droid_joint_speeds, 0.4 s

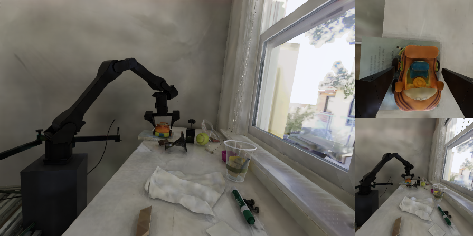R joints 35 127 104 -47 -9 -39, 400 315 60, 18 33 -93, 96 -27 9, 84. Camera 217 -619 248, 27 95 -14, 96 -26 8

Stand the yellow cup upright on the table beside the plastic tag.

[0.00, -0.05, 0.08, -0.13, 0.00, 0.00, 0.02]
